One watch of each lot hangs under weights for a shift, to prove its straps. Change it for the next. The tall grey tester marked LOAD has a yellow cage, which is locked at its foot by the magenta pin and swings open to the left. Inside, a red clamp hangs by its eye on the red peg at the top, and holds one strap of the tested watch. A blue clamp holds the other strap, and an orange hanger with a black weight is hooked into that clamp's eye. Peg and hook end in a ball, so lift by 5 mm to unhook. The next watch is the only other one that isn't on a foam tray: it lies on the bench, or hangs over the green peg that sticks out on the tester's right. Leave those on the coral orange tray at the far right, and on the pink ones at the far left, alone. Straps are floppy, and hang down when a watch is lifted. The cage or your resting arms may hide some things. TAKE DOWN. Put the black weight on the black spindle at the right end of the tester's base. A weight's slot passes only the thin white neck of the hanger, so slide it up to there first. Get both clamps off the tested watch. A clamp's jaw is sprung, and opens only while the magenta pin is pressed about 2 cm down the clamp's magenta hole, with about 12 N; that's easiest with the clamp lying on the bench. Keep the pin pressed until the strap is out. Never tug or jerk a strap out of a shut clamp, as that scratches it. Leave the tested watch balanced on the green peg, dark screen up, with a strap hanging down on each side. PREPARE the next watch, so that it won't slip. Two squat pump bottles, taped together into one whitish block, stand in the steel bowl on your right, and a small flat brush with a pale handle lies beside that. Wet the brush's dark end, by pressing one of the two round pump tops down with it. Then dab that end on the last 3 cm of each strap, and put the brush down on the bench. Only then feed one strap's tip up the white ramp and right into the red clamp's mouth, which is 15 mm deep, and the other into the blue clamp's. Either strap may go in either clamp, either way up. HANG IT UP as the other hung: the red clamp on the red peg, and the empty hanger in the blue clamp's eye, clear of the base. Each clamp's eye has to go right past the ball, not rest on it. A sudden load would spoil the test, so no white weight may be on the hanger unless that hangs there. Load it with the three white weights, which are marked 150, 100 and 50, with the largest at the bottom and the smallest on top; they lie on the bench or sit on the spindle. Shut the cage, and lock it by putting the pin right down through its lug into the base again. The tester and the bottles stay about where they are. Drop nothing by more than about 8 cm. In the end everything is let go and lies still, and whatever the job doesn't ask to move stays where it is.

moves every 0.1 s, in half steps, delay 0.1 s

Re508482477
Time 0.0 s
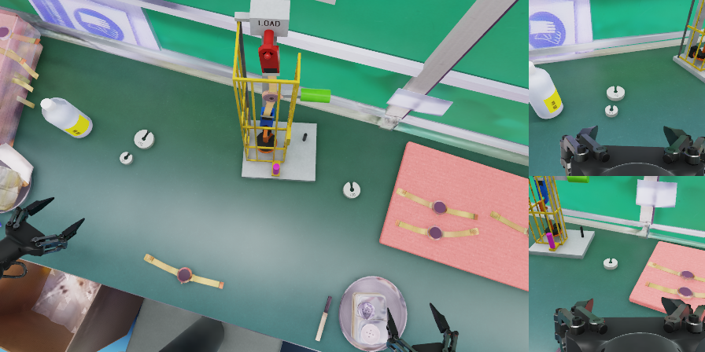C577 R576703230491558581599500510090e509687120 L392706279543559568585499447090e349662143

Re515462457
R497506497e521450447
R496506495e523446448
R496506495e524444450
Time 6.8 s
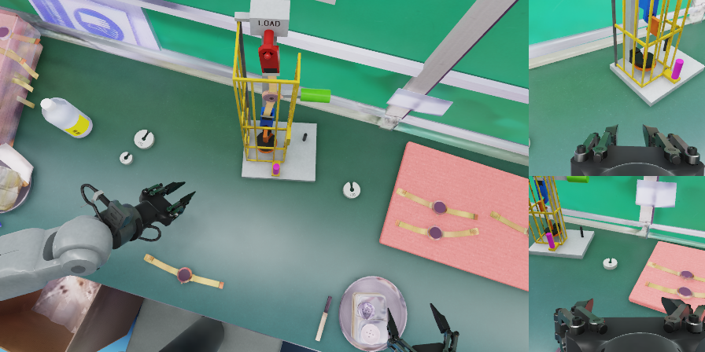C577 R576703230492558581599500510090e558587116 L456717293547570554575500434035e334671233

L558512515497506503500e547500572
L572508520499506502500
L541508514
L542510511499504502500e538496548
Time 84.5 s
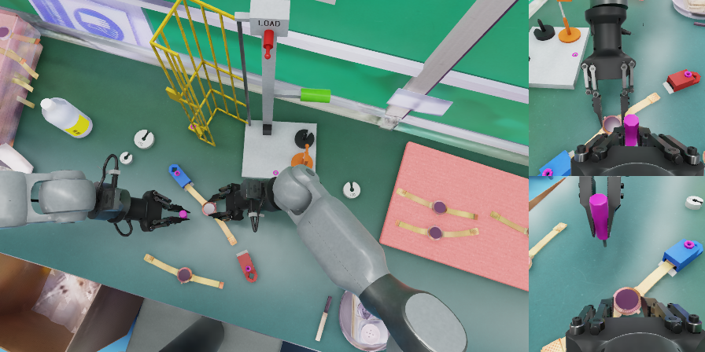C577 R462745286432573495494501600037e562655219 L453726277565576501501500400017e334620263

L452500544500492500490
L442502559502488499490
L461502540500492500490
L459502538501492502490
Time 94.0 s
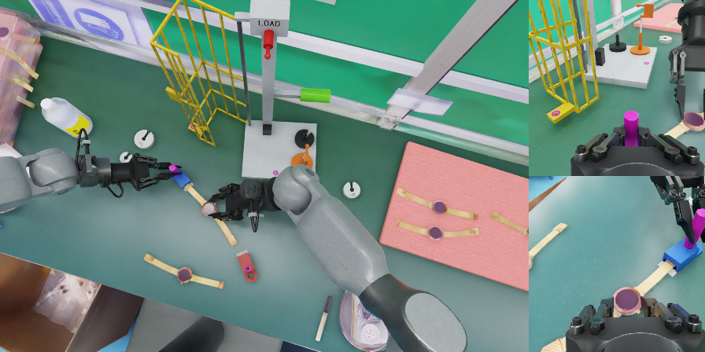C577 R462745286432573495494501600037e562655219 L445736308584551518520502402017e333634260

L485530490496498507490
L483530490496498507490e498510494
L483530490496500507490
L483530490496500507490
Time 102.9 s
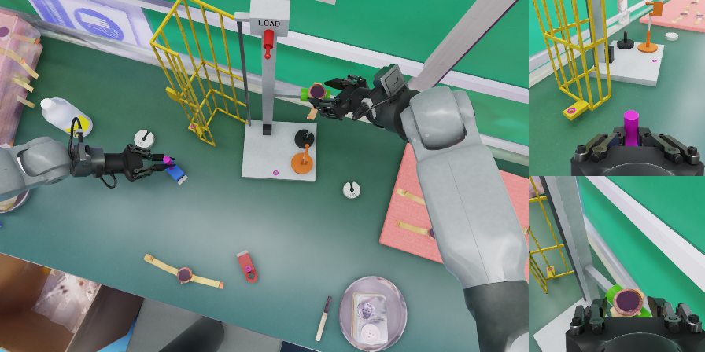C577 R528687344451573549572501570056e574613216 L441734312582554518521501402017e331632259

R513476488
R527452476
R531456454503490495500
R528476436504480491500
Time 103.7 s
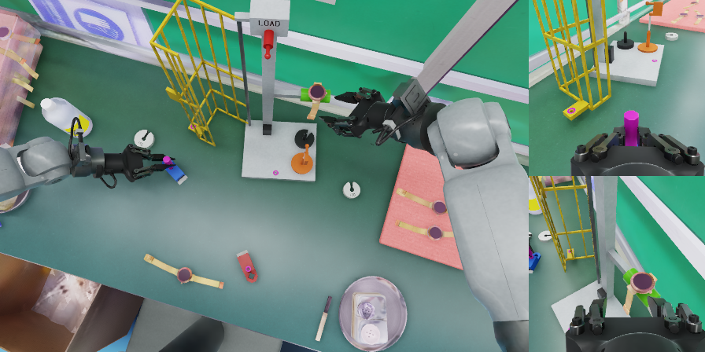C577 R533680331450575543561496579056e578609207 L441734312582554518521501402017e331632259

R509524448500480492500
R505526441503474489500
R507524448502478491500
R506524447502478491500
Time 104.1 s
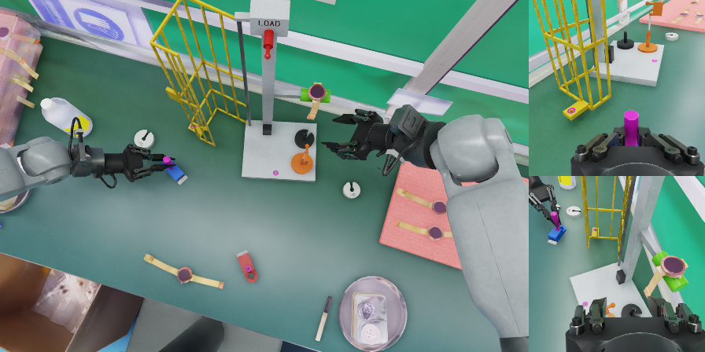C577 R534687318448578534544490589056e580609202 L441734312582554518521501402017e331632259

R504526439503474489500
R504522447500480492500
R505522449500478492500
R505528441503472489500
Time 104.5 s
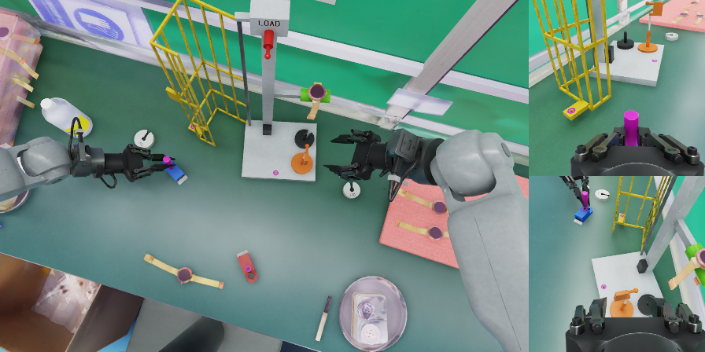C577 R534691308448582526527486595056e582609198 L441734312582554518521501402017e331632259

R505524449502480491500
R504524447500480492500
R504526439501472489500
R504524447502478491500
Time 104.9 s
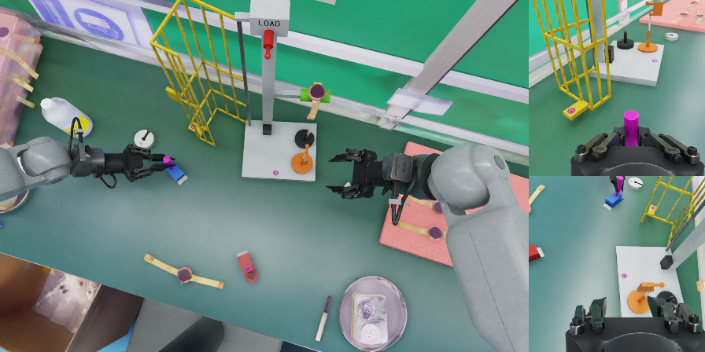C577 R534697297451585519509483598056e583609194 L441734312582554518521501402017e331632259

R504524447502480491500
R504526439501474489500
R502522448500478494500
R505522449502478493500
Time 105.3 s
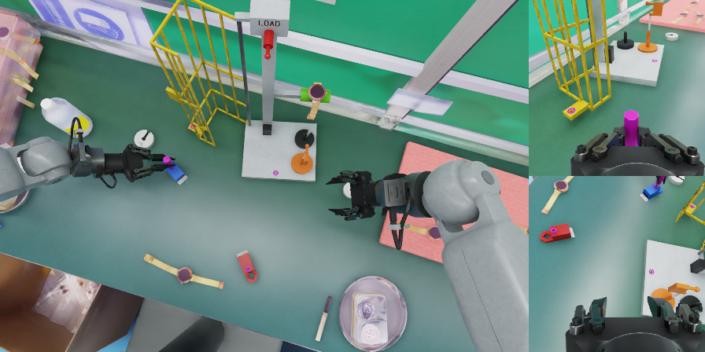C577 R535702286454588512490482598056e584610189 L441734312582554518521501402017e331632259

R506528438503474489500
R502524446502478491500
R502522446500478492500
R506528438501474489500
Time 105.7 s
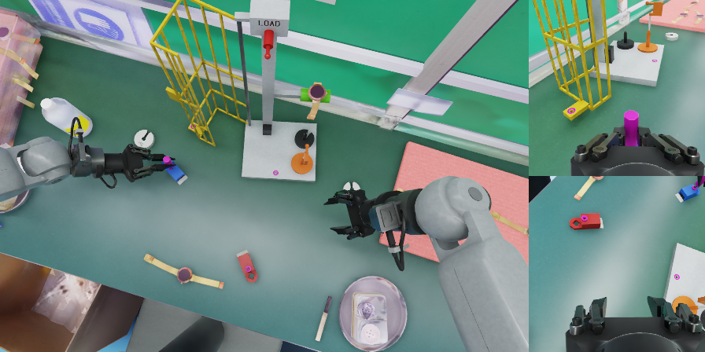C577 R535707275458591506473481594056e585610185 L441734312582554518521501402017e331632259

R502522448502478491500
R502522448502478491500
R504526439503472489500
R502524448500480492500
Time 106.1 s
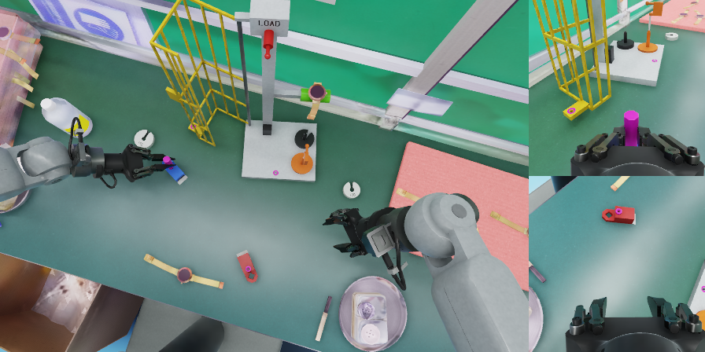C577 R536711266464593501457482589056e585611181 L441734312582554518521501402017e331632259

R500524446500480492500
R504528439501472489500
R500524446500478494500
R502524446502480491500
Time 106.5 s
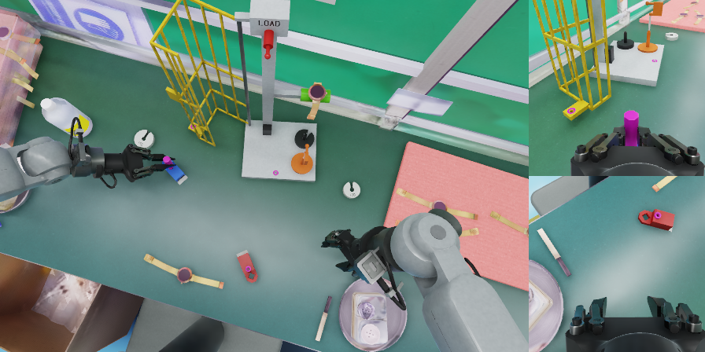C577 R537717254472596496439485578056e586613175 L441734312582554518521501402017e331632259

R504528437503474489500
R497524443500478494500
R499524444500478492500
R504530437501472489500
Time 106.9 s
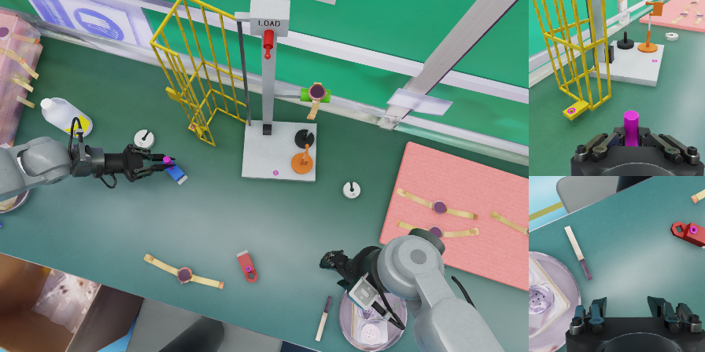C577 R538722244480598494426489566056e586615169 L441734312582554518521501402017e331632259

R497524445500478494500
R499524444500480494500
R504524445502478491500
R497524443500480492500
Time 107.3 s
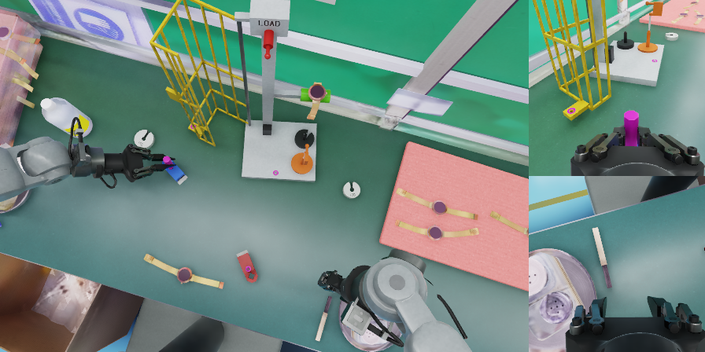C577 R538726235487599493416493554056e585616164 L441734312582554518521501402017e331632259

R497514468499490496500
R496512472499490498500
R503512474501488496500
R500512469499490496500
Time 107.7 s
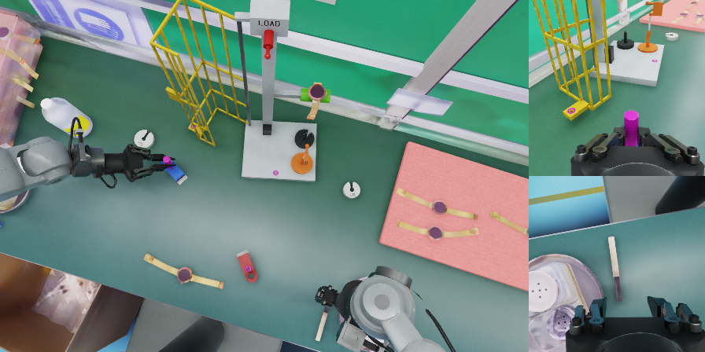C577 R539730228492599493410496544056e585618160 L441734312582554518521501402017e331632259

R499510475499492496500
R501508479499494498500
R500508484499494498500
R502506485501496498500
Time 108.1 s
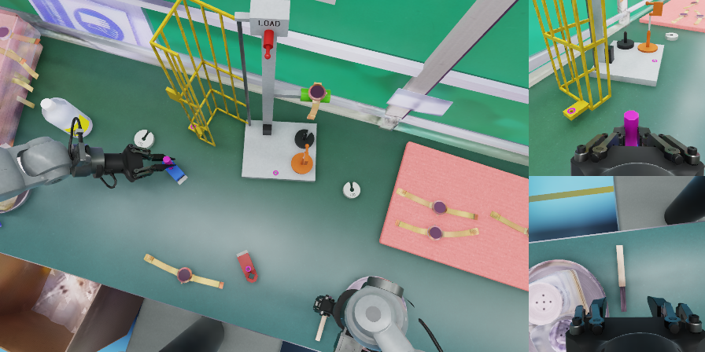C577 R538732223495600492407499538056e584618157 L441734312582554518521501402017e331632259

R500506485499496498500
R500506485499496498500
R501506487499494498500
R499504490
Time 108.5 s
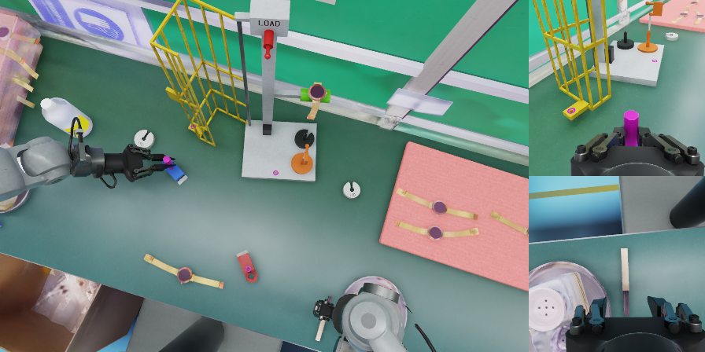C577 R539733221497600493406500535056e584618156 L441734312582554518521501402017e331632259

R500502494
R501500496
hold
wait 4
R499522496500500500469
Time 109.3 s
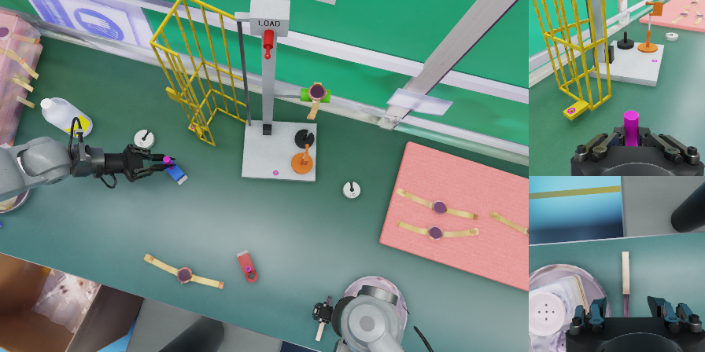C577 R538733219497600492406500534056e584619155 L441734312582554518521501402017e331632259

R496540493502500499469
R494544487499502498478
R494536487498502499494
R498518494
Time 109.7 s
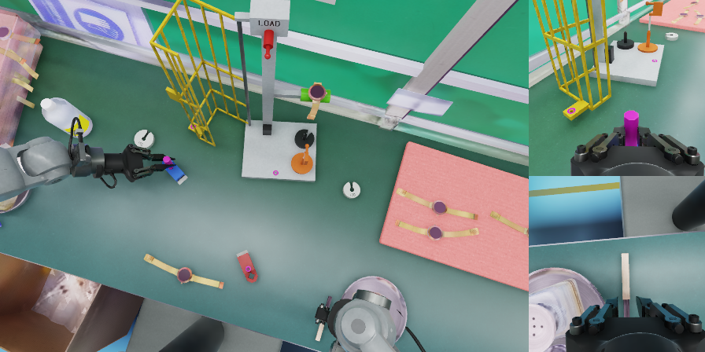C577 R538739219498600494406500535026e584619157 L441734312582554518521501402017e331632259

R501516498
R500518500
R499518498
R500516500
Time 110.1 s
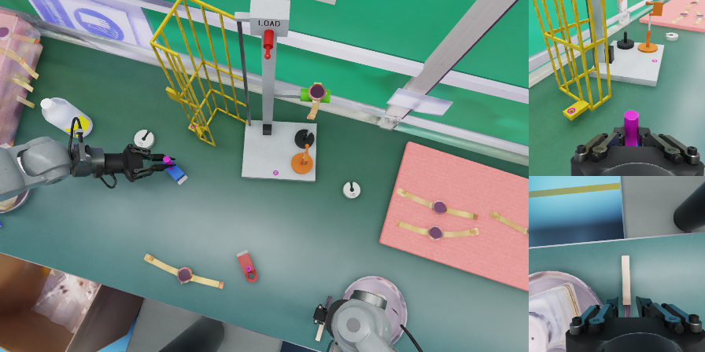C577 R537743218498600493406500535025e585619160 L441734312582554518521501402017e331632259

R502514499
R502512499
R500512500
R501512502
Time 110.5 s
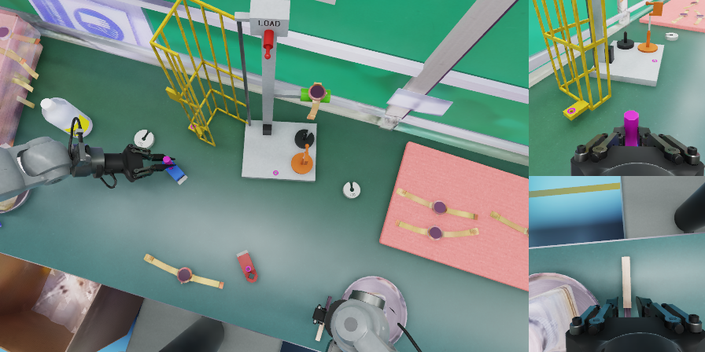C577 R537745217498600493406500535025e585619162 L441734312582554518521501402017e331632259

R500508500
R502504501
hold
hold
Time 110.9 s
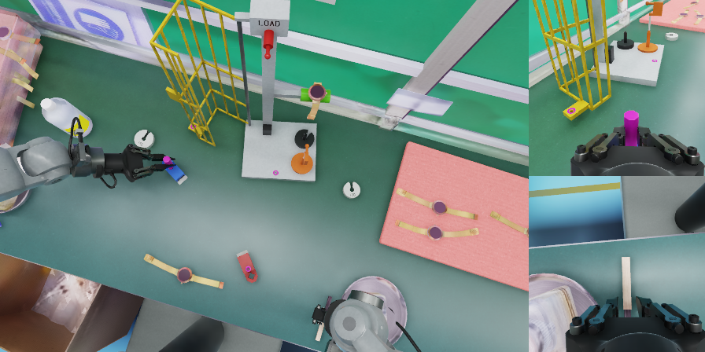C577 R537747217498600493406501535025e585619163 L441734312582554518521501402017e331632259

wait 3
R500500500500500500475
R500500500500500500475
R500500500500500500485
R500500500500500500492
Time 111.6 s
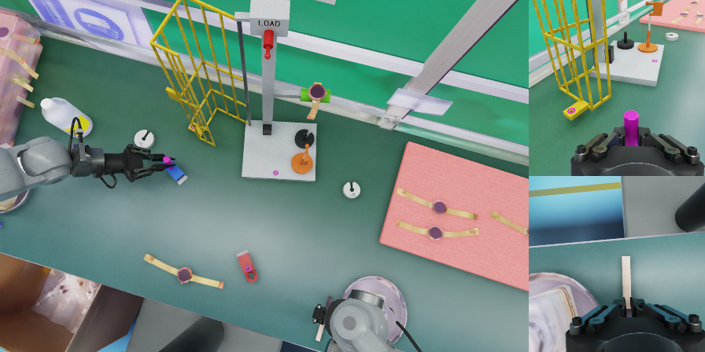C577 R537747217498600493406501535009e585619164 L441734312582554518521501402017e331632259

R500500500500500500492
R500500500500500500492
R500454500501502502492
R500406500499504502491
R501404512498520509491
R506424515497530513491
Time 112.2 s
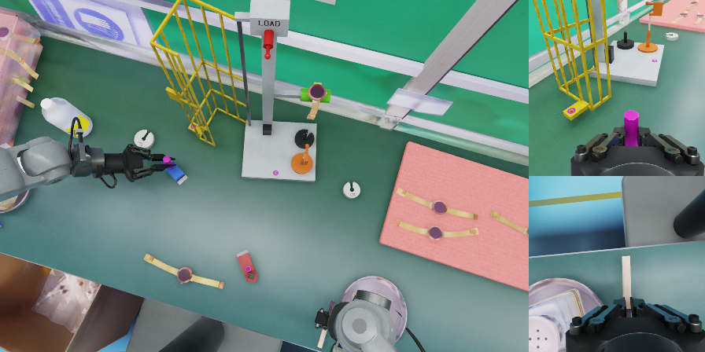C577 R537736215496599489407500537009e584619156 L441734312582554518521501402017e331632259

R513444509495534514491
R513454509494534514491
R514462505494534514491
R514466506494534514491
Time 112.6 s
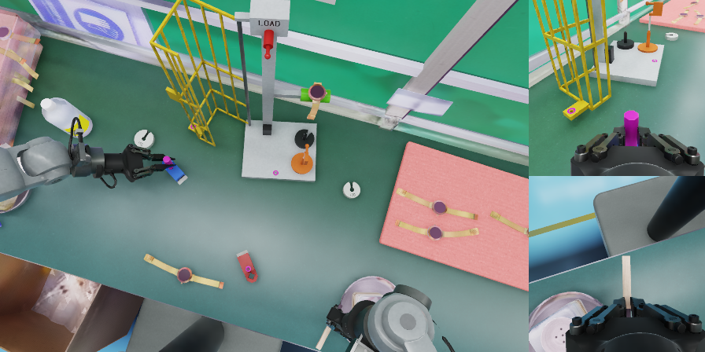C577 R538725216482597486419493558009e582620146 L441734312582554518521501402017e331632259

R513468503492536515491
R514468505494534514491
R513468503494534514491
R513468503492534515491
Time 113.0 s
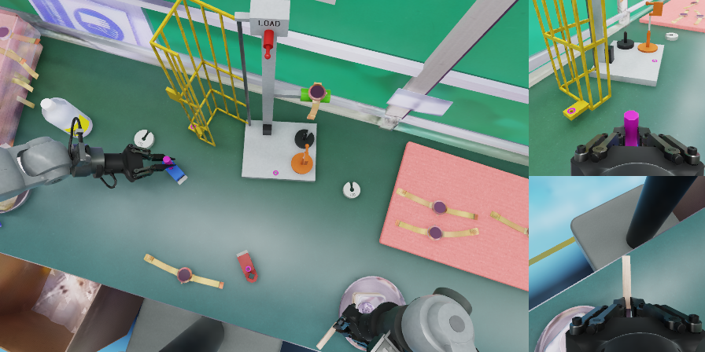C577 R539719216468594485436490576009e580622141 L441734312582554518521501402017e331632259

R513468503492534515491e492494479
R513468503491534513491e492492477
R513472494489534513491
R512470497492534515491
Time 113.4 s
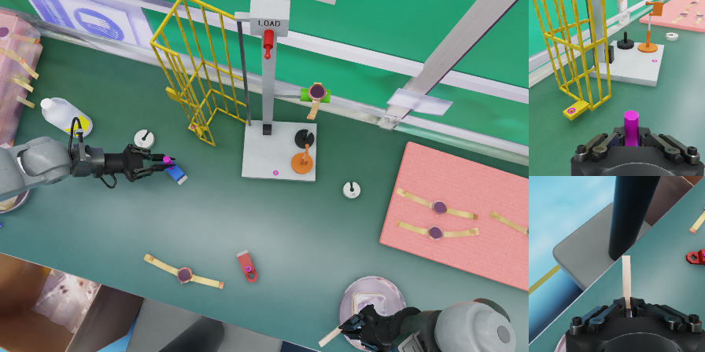C577 R541712216455588488457490590009e578622137 L441734312582554518521501402017e331632259

R514470496492534515491
R516472498492534515491
R520474497492534515491e490482478
R523476494490534515491e490476478
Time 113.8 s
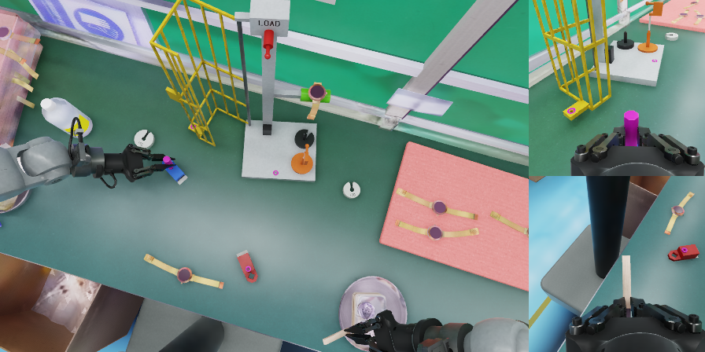C577 R543706216443582495481493598009e576622132 L441734312582554518521501402017e331632259

R525482487487534514491
R527484486489534513491
R521496492494522510491
R513510494497512505491
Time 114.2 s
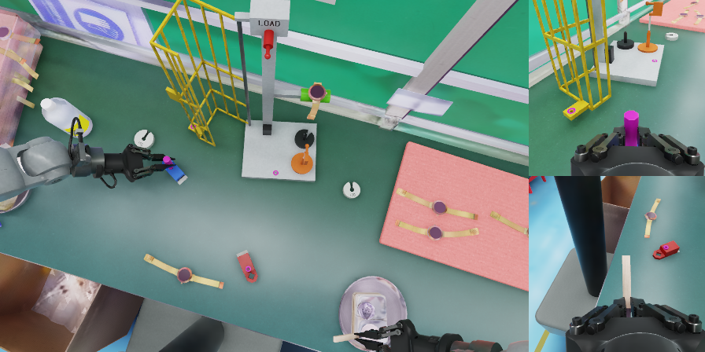C577 R547702215435576503503499600009e574618128 L441734312582554518521501402017e331632259

R503514497499506502491e504478505
R501512498e505474509
R503512495496502501491
R501510498499504502491
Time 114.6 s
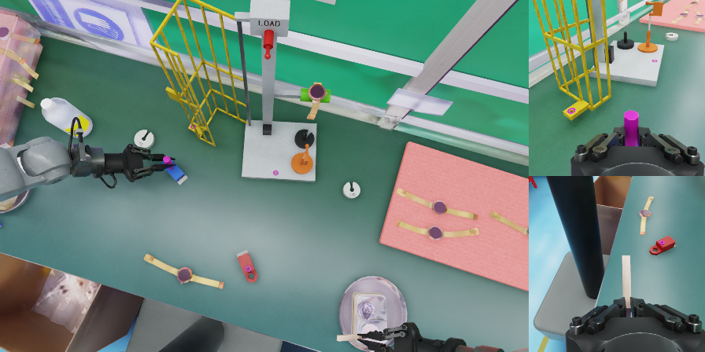C577 R548705214434575505508500600009e574615128 L441734312582554518521501402017e331632259

R502508499
R501508498499504502491
R499504498e504486505
Re504486505
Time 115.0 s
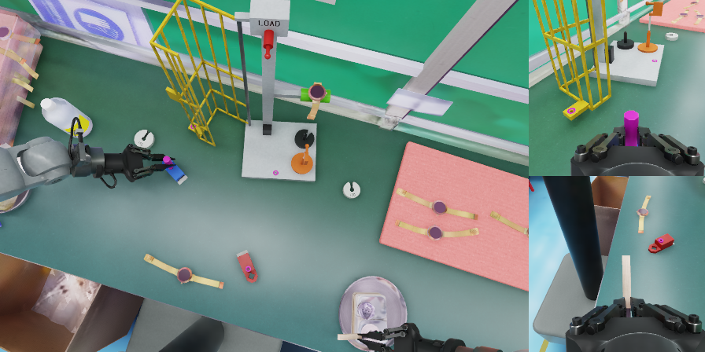C577 R549706214433574506510501599009e574615129 L441734312582554518521501402017e331632259

hold
hold
R499496504
R499496504
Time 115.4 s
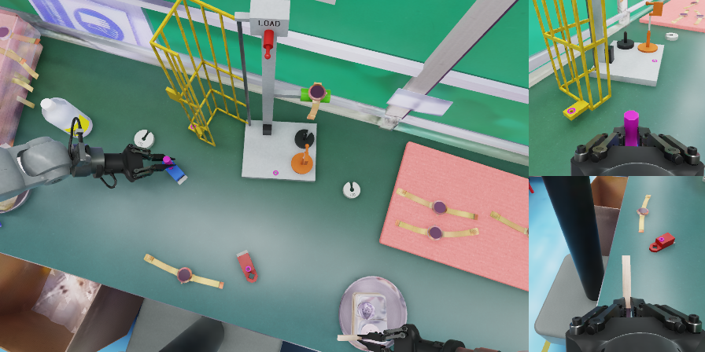C577 R549707213433574506511502599010e574613129 L441734312582554518521501402017e331632259

hold
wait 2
R500504500
R500510500
R499512498
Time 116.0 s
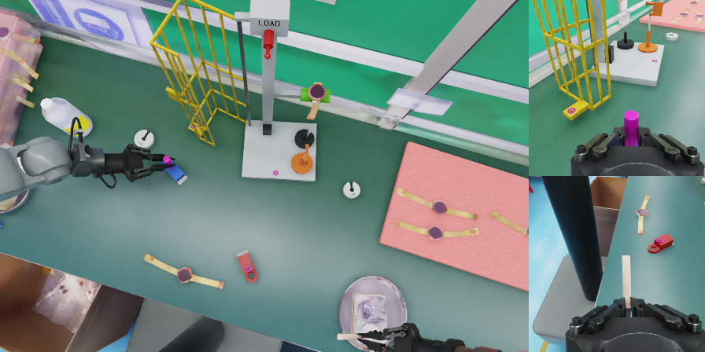C577 R549707214433574507511501599010e574613130 L441734312582554518521501402017e331632259

R501512496
R501512498
R501512498e505488511
R501512498e506486513
